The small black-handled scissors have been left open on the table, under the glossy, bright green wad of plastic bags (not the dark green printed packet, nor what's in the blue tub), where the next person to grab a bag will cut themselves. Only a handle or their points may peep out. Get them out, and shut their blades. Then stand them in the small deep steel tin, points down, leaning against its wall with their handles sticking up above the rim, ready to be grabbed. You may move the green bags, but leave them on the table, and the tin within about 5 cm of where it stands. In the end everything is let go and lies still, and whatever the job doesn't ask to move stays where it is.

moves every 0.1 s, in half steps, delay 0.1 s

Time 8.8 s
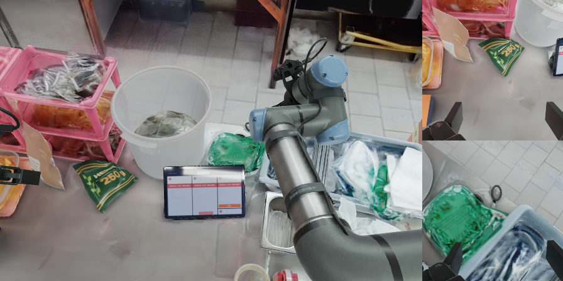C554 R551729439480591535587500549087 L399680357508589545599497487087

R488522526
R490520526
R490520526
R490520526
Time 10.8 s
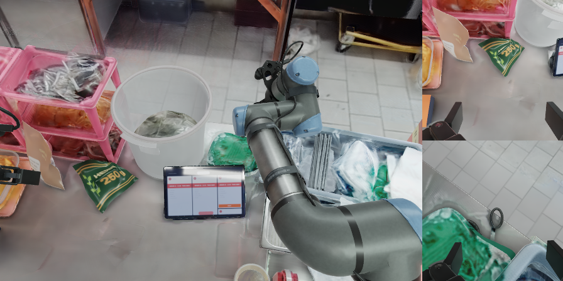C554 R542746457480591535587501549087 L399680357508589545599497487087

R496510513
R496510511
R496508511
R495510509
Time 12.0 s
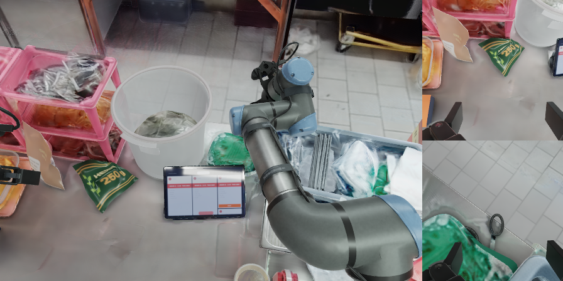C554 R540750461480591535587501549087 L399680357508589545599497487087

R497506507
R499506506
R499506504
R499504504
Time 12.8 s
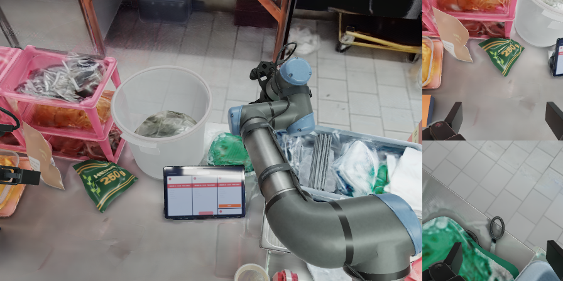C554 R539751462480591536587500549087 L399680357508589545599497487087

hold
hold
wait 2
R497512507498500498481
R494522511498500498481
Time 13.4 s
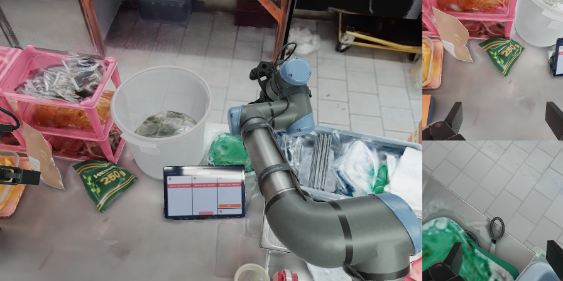C554 R539752462480591535587500549086 L399680357508589545599497487087

R490530514498500498482
R490528512
R492526511498500498482
R492526511498500498482
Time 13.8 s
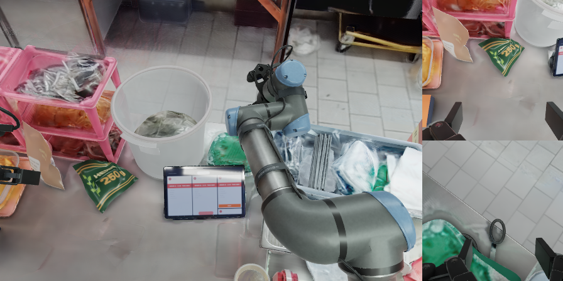C554 R538757464481592534587500549067 L399680357508589545599497487087

R492528511496500499483
R490530512496500499500
R492526511
R491526509498498498495
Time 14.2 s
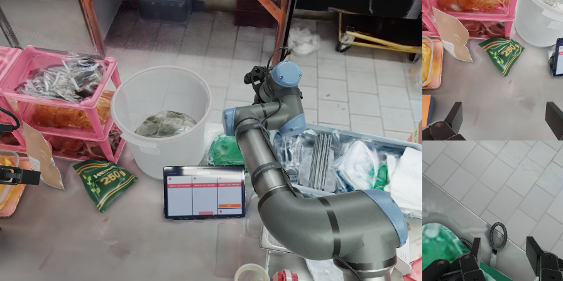C554 R536762466482593532587500549051 L399680357508589545599497487087

R493526507498500498495
R493526507
R495524505498500498500
R495520507
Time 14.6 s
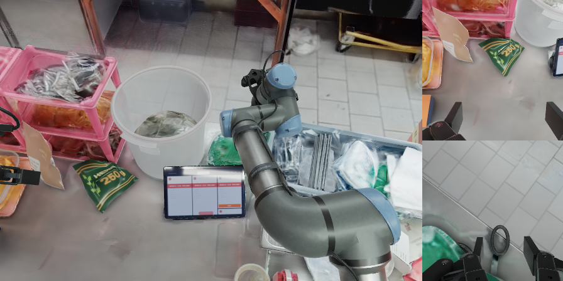C554 R535767467483594531587500549045 L399680357508589545599497487087

R495518505
R497518505498500498500
R496516503
R496514503
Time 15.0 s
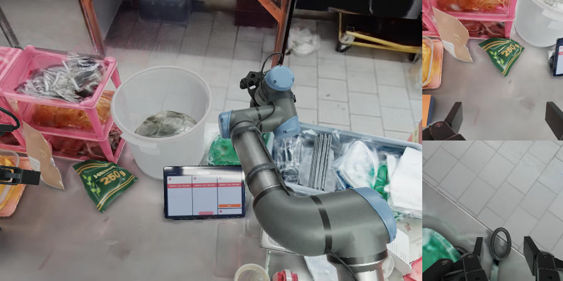C554 R535771468483594529587500549045 L399680357508589545599497487087

R496512501
R498512502
R498510502
R498512502
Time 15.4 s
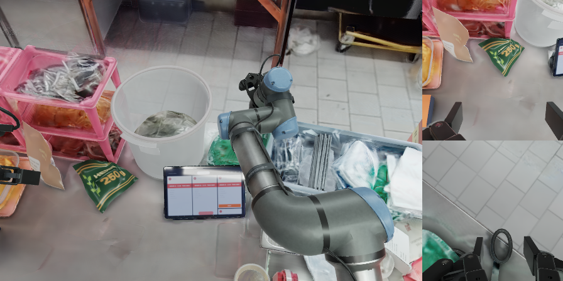C554 R535773468483594529587500549045 L399680357508589545599497487087

R498508502
R498508500
R496504501
R498506500
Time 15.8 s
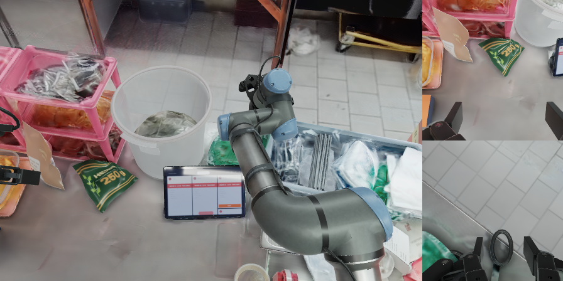C554 R534774469483594529587500549045 L399680357508589545599497487087

R498506500
R498506500
R498506500
R498508500
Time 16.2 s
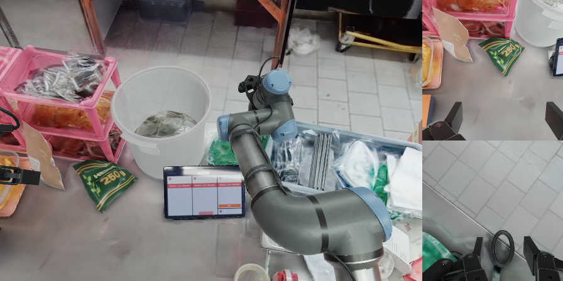C554 R534775469483594529587500549045 L399680357508589545599497487087

R498508500
R498506500
R498506500
R500506500
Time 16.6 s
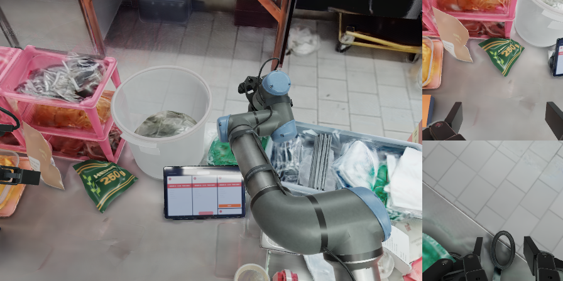C554 R534776469483594529587500549045 L399680357508589545599497487087

R500506500
R500506500
R498504500
hold
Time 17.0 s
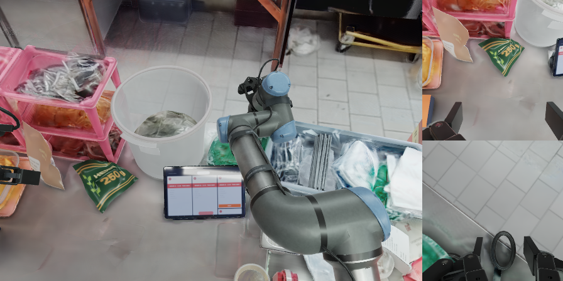C554 R534777469483594529587500549045 L399680357508589545599497487087

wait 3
R500502500
R500504502
R500504502
R500506500
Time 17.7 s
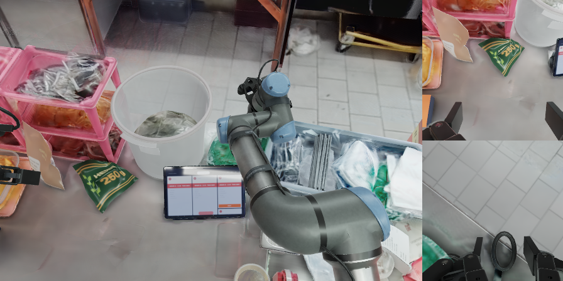C554 R534778469483594529587500549045 L399680357508589545599497487087

R500504500
hold
hold
R500502500
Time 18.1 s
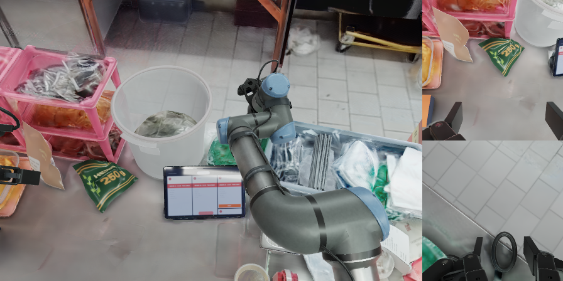C554 R534779469483594529587500549045 L399680357508589545599497487087

hold
R500504500
R502504500
R502504500
R502504500
R500504500
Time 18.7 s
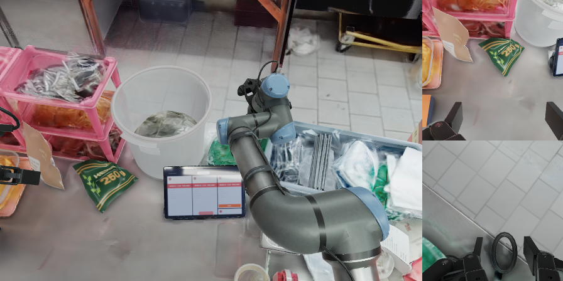C554 R534779469483594529587500549045 L399680357508589545599497487087

R500504500
hold
R500504500
hold
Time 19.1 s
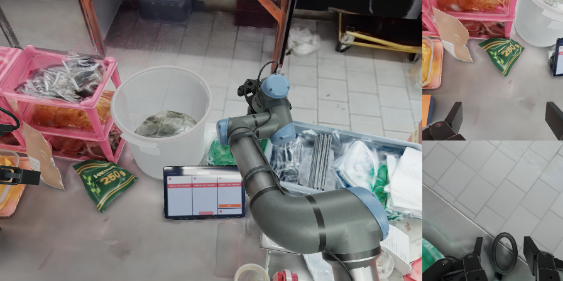C554 R534780469483594529587500549045 L399680357508589545599497487087

R500504500
hold
R500502500
R500504500
hold
R500504500
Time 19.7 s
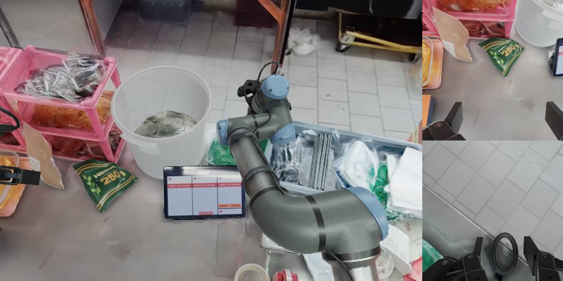C554 R534781469483594529587500549045 L399680357508589545599497487087

hold
R500502500
R500502500
R500504500
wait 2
R500500500
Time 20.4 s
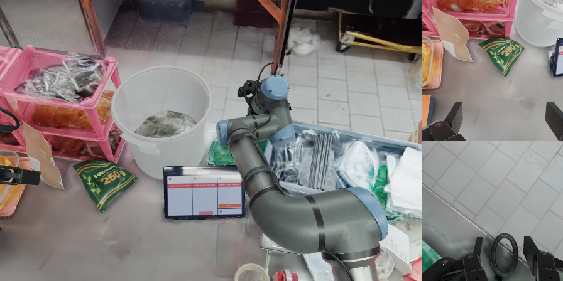C554 R534781469483594529587500549045 L399680357508589545599497487087

hold
R500498500
hold
R500496498
R500494498
R502494498500500500490
R502494498500500500490
R500494500500500500483
R500496502500500500491
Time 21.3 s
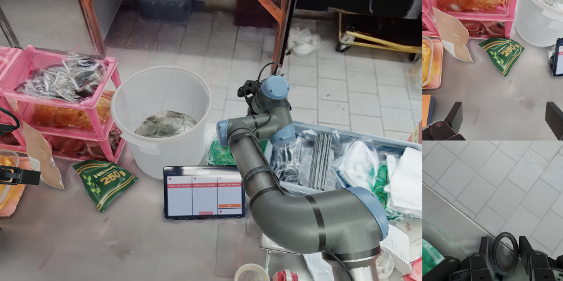C554 R534781469483594529587500549035 L399680357508589545599497487087

R502496502500500500483
R502494498500500500488
R500492500500500500482
R498492500500500500482
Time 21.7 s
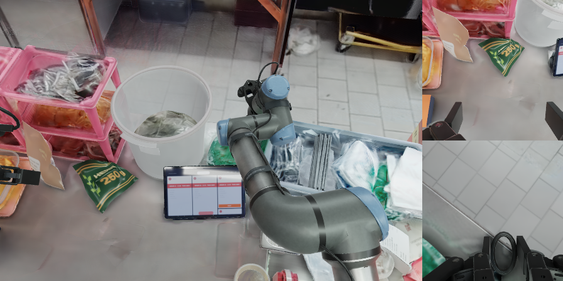C554 R534781468483594529587500549030 L399680357508589545599497487087

R497488509502500500482
R496488511504500501490
R489480522511500504490
R485476531516500510490
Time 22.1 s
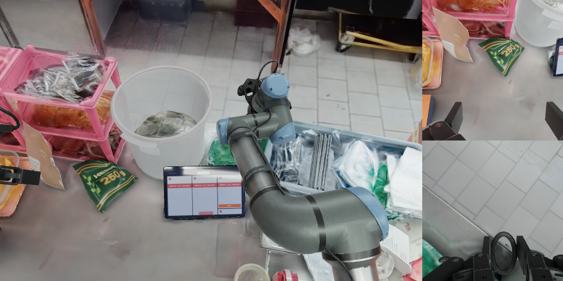C554 R533779470483593531587500549030 L399680357508589545599497487087

R480466540522500513490
R479460546525500516490
R478448552531500517490
R478442554533500519490
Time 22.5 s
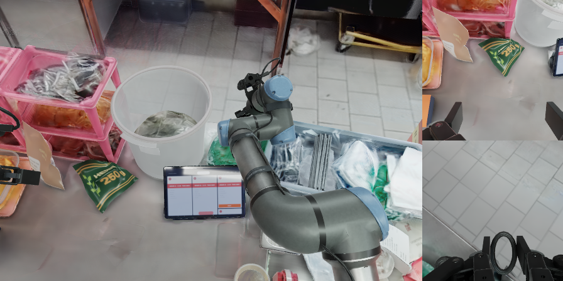C554 R529772478474586545587500549030 L399680357508589545599497487087

R477430550533500517490
R479424546531500517490
R487406530527500516490
R493394517522500513490
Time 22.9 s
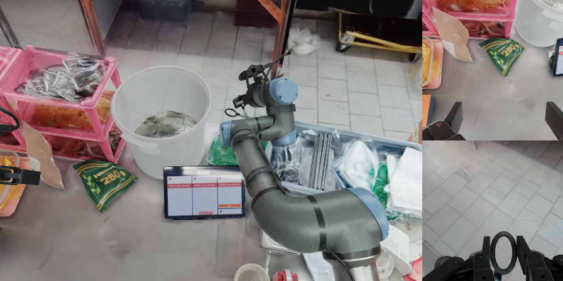C554 R526759487466571561587500549030 L399680357508589545599497487087

R506384487513500508490
R515378469509500505490
R531388437
R536396421500500500490
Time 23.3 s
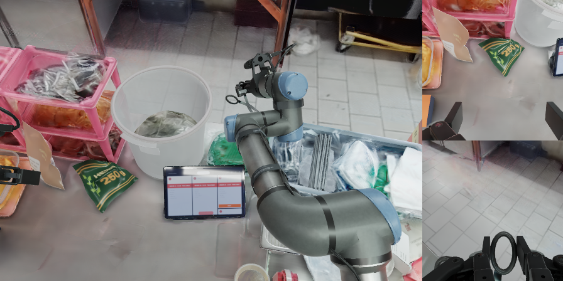C554 R528740482463566565587500549030 L399680357508589545599497487087

R526436443
R510466476
R500494500
R500496500
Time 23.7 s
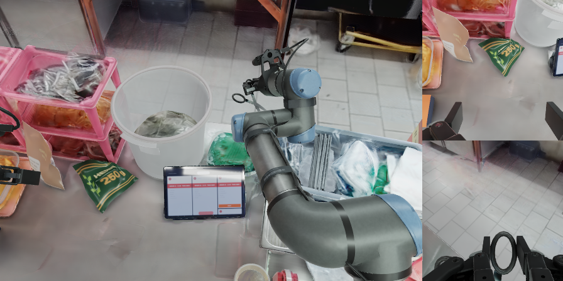C554 R531732475463567565587500549030 L399680357508589545599497487087

R500494500
R500494500
R500494500
R500494500
R500496500
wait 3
R500498488498502498490
R500500476
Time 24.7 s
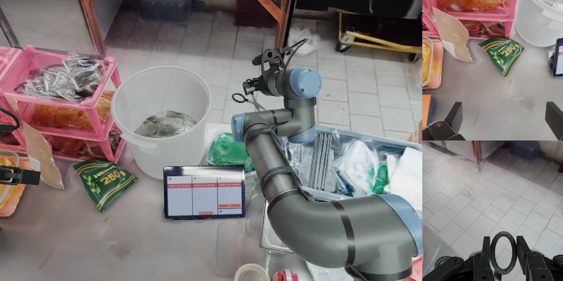C554 R531731474463567565587500549030 L399680357508589545599497487087

R499502466496504499490
R497502468496502499490
R497500468496504499490
R499502466495502497490
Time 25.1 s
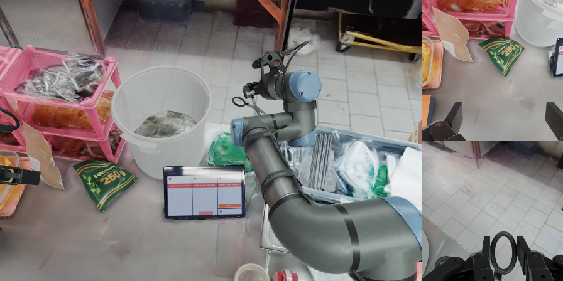C554 R531731469465569564588500548030 L399680357508589545599497487087

R499504466496504499490
R499502468
R499502468496504499490
R499502466
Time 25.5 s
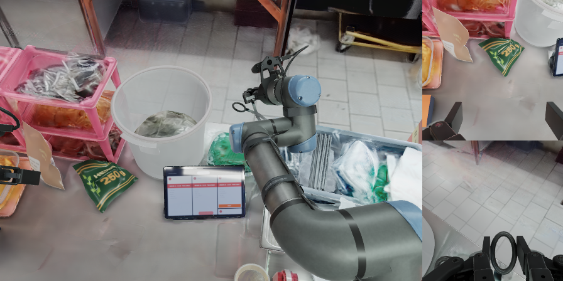C554 R531731463467570563589501546030 L399680357508589545599497487087

R497502466495502497490
R499504466495502497490
R497502466495504497490
R499504466496504499490
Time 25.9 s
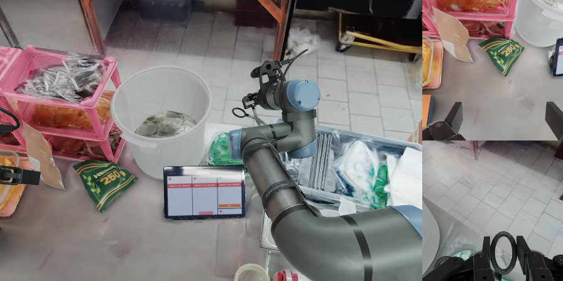C554 R531731457470573562590500544030 L399680357508589545599497487087

R497502466496502499490
R499500468496502499490
R499502466496502499490
R499504466496504499490
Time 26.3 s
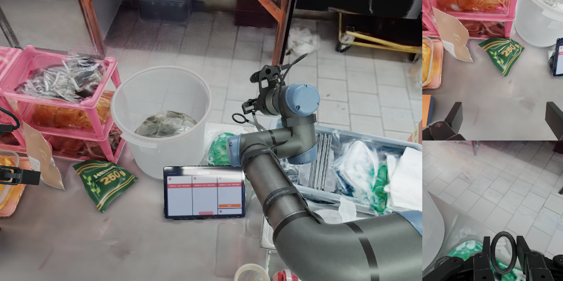C554 R531731451471574560590500543030 L399680357508589545599497487087

R497504466496504499490
R495502466495504497490
R497502466
R497504466495502497490
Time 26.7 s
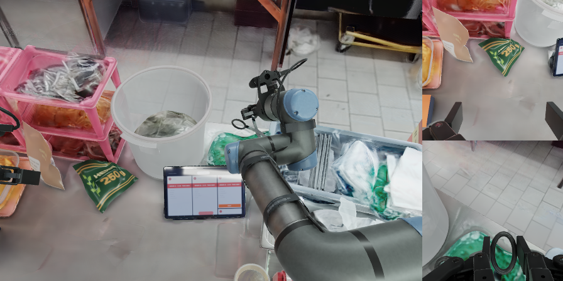C554 R531731445473576559591500541030 L399680357508589545599497487087

R499504466496502499490
R497502466494504499490
R497504466496504499490
R493504467496504499490
